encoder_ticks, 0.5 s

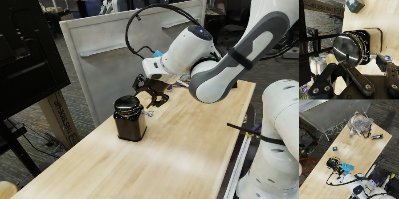R joints 24 -24 -40 -165 -44 180 -75, 470 -15 194, 59 9 -80, -79 -14 -60, 61. Camera 112 421 599, 48 -66 -58, -83 -55 -6
2320,1771,1591,172,1547,4100,1189,61

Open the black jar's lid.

2320,1771,1591,170,1546,4100,1200,60
